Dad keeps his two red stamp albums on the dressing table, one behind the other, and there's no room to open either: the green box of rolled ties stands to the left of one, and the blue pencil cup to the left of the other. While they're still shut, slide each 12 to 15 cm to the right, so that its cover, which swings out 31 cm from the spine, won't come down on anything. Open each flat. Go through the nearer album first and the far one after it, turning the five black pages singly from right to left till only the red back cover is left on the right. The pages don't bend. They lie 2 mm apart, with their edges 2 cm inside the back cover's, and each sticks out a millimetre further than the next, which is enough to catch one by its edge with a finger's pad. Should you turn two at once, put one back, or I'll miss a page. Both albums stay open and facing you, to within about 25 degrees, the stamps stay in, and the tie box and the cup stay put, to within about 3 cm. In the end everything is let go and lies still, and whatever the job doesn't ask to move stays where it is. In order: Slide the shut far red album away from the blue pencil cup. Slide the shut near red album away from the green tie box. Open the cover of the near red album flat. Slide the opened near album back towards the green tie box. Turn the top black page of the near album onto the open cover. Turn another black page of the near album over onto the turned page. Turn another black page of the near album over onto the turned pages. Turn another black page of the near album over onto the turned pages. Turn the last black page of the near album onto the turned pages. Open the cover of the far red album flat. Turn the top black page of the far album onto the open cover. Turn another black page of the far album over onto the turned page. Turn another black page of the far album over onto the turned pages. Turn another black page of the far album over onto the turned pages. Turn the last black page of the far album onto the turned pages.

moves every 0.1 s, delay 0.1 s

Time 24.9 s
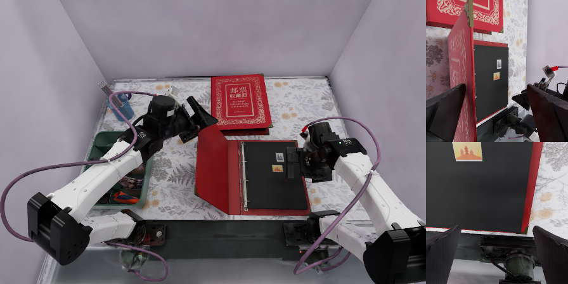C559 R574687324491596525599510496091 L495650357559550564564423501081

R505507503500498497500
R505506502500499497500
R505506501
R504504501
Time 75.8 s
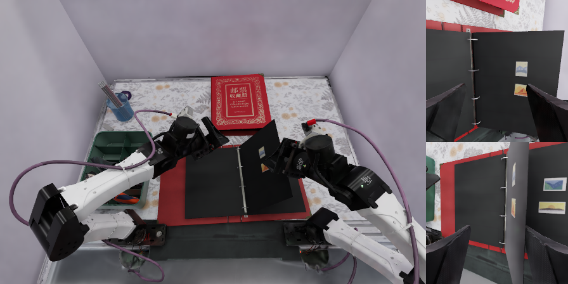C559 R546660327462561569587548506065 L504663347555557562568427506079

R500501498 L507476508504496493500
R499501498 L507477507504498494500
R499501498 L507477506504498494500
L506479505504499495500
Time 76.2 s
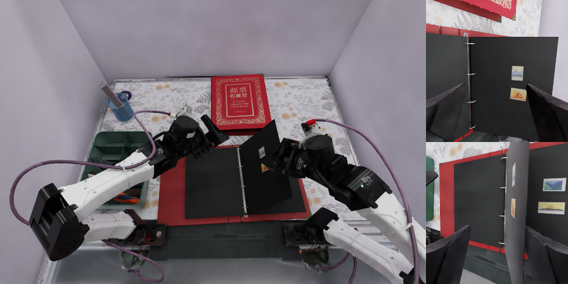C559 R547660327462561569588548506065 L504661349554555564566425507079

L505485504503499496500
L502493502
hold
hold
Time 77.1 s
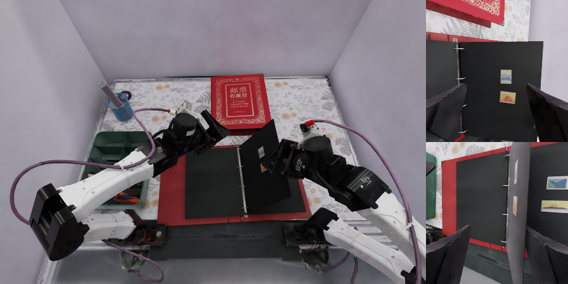C559 R544659325460561568587550507064 L505657350556550566563423506079

R450475500502507519492 L498501497500503501500
R445474507502509521500 L499500497500503500500
R444480512501510519500 L498501497
R441484512501510518500 L498501497
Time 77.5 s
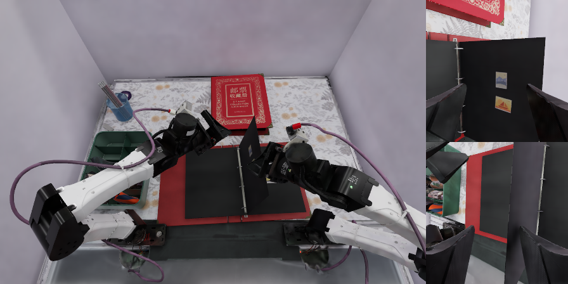C559 R529656322451556567579560508055 L506657350556550566563422506079

R447486511502509516500 L497501498
R452485509503508514500 L497501499
R470484509503507512500 L498503499
R485482508504506510500 L499505499
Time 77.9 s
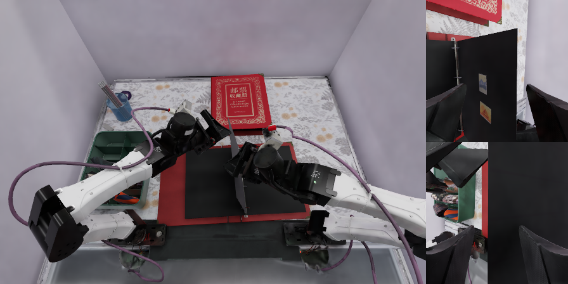C559 R512658323449554567575566504055 L505656350557549565562422504079

R496482508504506508500 L499505499
R499486506503505506500 L499505499
R500489504502504505500 L490513498497502504500
R500490503502503504500 L482521496495504507500
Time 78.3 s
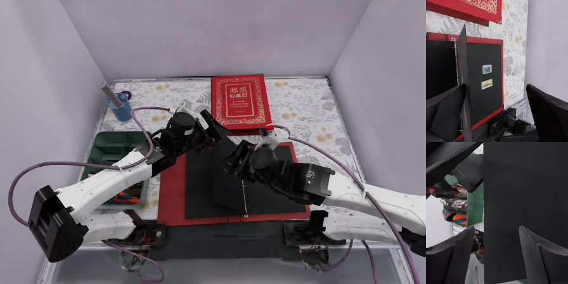C559 R509656325448550569572569503055 L505656350558549565563422504079

R513489503502502503500 L468537492491508512500
R526488502 L461549486488511516500
R550493502499500498500 L460561480485514519500
R570505501496498493500 L462568475484515521500
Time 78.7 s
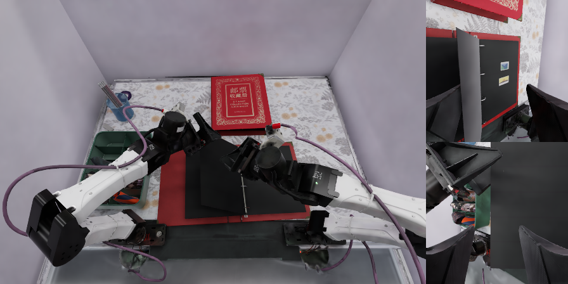C559 R513650326447545572567574503055 L495665350554559560570429506080

R576539496489492480509 L468568473484515520500
R573568488482486470509 L471569473485513519500
R563593481475481463515 L473565475487510516500
R557604475469477460509 L474558477489508514500
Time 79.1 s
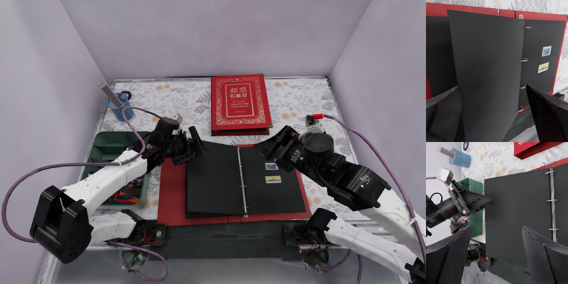C559 R537648331456548576572570498064 L485683345547575546583444506080

R556600471468476463514 L471543479492506512500
R556592470468475466509 L469531481495504512500
R558588471470476468514 L471526482497503512500
R558583471471477470509 L473526481497502512500
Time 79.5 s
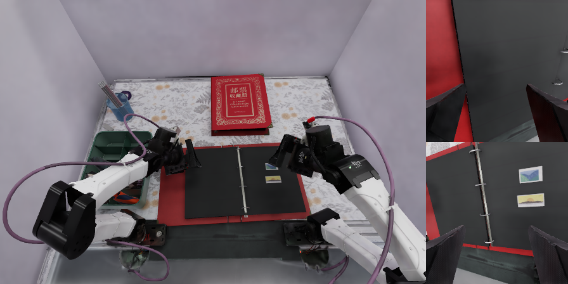C559 R557673330473578556592538491080 L476695340540583539589455505080

R548576473475479475510 L481524486498501509500
R539568475479481480505 L486522491498500507500
R523560480486485487500 L492518496498499504500
R511554486492490493500 L495514501500499503500
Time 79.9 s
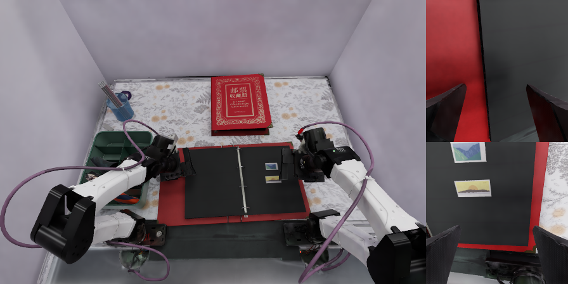C559 R571694325488594531599513498091 L472701335535586536592461504080

R502543491496494497500 L496513502
R496534492497496499500 L496515501499499503500
R496526493497497500500 L496515500498499503500
R497524491497497500500 L496515500498499502500
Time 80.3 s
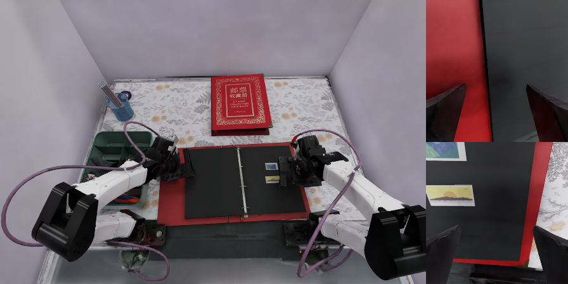C559 R572705325491595529600508503091 L471703336535586537592461503080

R499523488496499500500 L496512499498499502500
R498522485495499500500 L496511499498499502500
R495517485494499501500 L496511496497499503500
R492513485494499502500 L496512496497499503500
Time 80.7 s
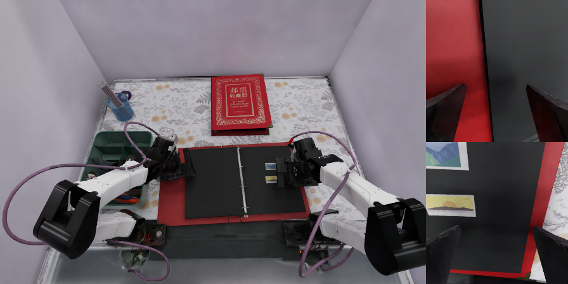C559 R571708326492595531600507505091 L472704337536585538592460502080

R487511485494499504500 L496512495497499503500
R483509485494499506500 L497513494496499503500
R483507485493499507500 L497513494496499503500
R483505484493499509500 L497513494496498503500
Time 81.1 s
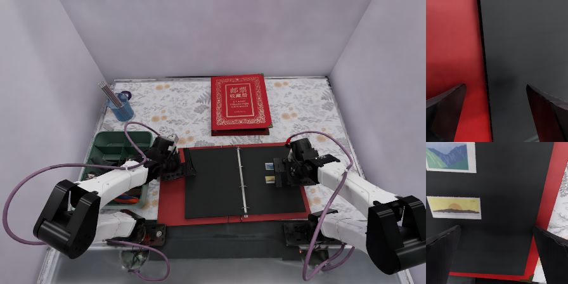C559 R569709327492594532600506506091 L472704337536585539592460502080

R483503485493499510500 L496513494496498503500
R481501485493499511500 L496514493495498504500
R481501485493498511500 L496514493495498504500
R482501485493498511500 L496514492495498504500
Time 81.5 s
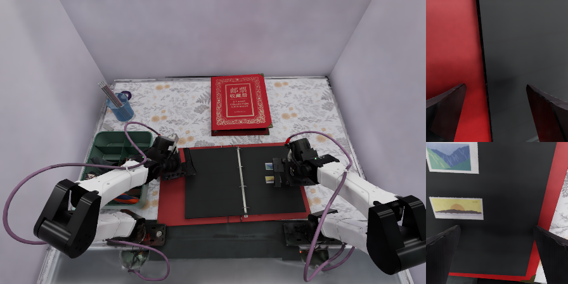C559 R569709327492594532600506506092 L472704338536584539591460502080

R482501485493498511500 L496514492495498504500
R482501485493498511500 L495514492495498504500
R482501485493498511500 L495514492495498504500
R482501485493498511500 L495514492495498504500
R482501485493498511500 L495514492495498504500
R482501485493498510500 L495514492495498504500
R483496485492497510500 L495514491494498504500
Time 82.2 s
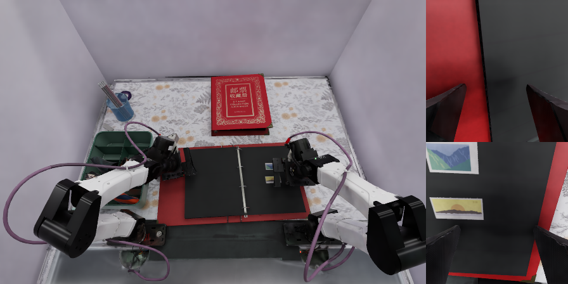C559 R569708327492594532600507505093 L472704338536584540591460502080

R484491486490497509500 L495514491494498504500
R485486487490497509500 L496514491494498503500
R485482489491497509500 L496514490494498503500
R484476488493497512500 L496514490494498503500
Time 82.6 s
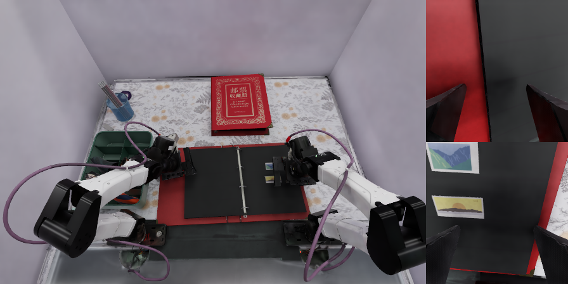C559 R569706327492595530600507504093 L472704338536584540592460502080

R483470486496497514500 L496514490494498503500
R481459485501498522500 L496514490494498503500
R479450485506498529500 L496514490494498503500
R478445488509502534500 L495514490494498503500
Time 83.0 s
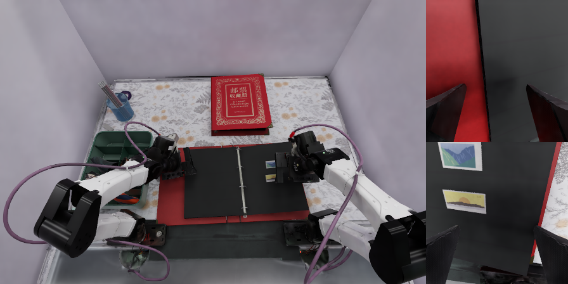C559 R568696327487593534599513503093 L472704338536584541592460502079

R478444492511505536500 L495513489494498503500
R478445498514512530500 L495513489494499503500
R479445503516519525500 L494513489494499503500
R469446505518519515481 L494512489494498503500
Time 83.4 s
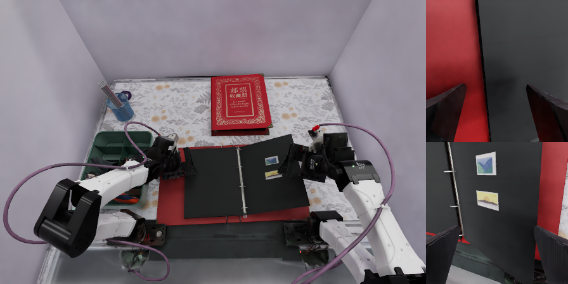C559 R565679327467578553591541497093 L472704338536584541592460502079

R462446508520518507481 L493512489494499503500
R458460503514507501477 L495499489494499500500
R462475500508502499490 L497486489494499497500
R486488508505506497493 L504468491495499493500
